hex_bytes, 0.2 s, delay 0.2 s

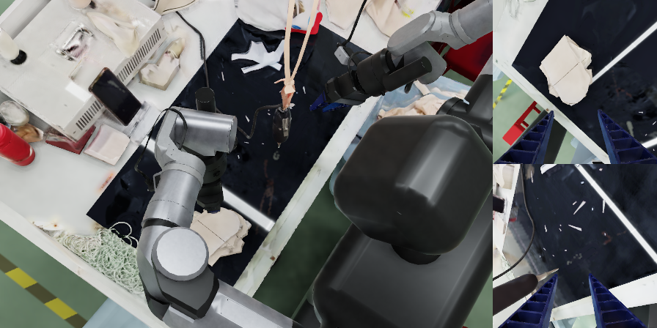R 182 1133 479, -62 78 -2, 77 61 17, 45. L -79 1076 234, -3 97 -24, -18 23 96, 60. Camera 1226, 0 96 28, 100 0 0

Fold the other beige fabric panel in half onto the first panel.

8008008008008008009017E77FA8108078058045BD
